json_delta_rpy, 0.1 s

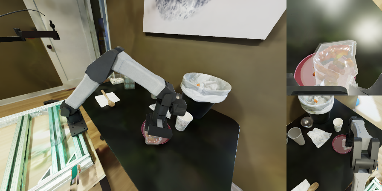R 320 -284 81, -12 0 -99, -67 74 8, 57. Camera 34 -481 514, 57 60 -56, 76 -65 6

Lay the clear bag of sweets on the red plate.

{"arm": {"position": {"x": 9.2, "y": 8.4, "z": -3.3}, "rotation": {"roll": 0.0, "pitch": -0.2, "yaw": 2.6}, "grip": 0.63}}
